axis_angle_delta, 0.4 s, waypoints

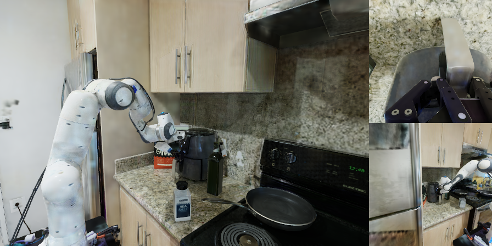R 641 200 140, 36 3 -93, -3 100 2, 30. Camera -32 -728 569, 60 78 -15, 79 -61 1

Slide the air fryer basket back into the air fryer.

position: 1.4 0.3 -0.4; rotation: -0.75 0.66 0.02 1.5; gripper: 0.0
